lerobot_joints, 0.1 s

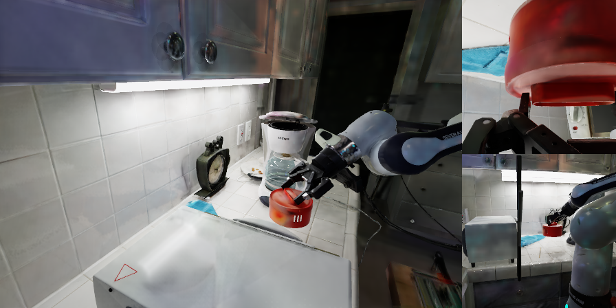R joints 49 -62 -79 -158 -40 159 -34, 479 -53 165, 60 49 -64, -62 78 2, 75. Camera 394 537 492, 39 -85 -34, -90 -43 3
{"j1.pos": 49.3, "j2.pos": -62.0, "j3.pos": -79.1, "j4.pos": -157.5, "j5.pos": -40.3, "j6.pos": 159.5, "j7.pos": -33.6, "grip.pos": 90}

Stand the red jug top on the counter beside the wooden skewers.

{"j1.pos": 50.4, "j2.pos": -59.0, "j3.pos": -85.6, "j4.pos": -158.9, "j5.pos": -43.2, "j6.pos": 165.1, "j7.pos": -35.6, "grip.pos": 42}
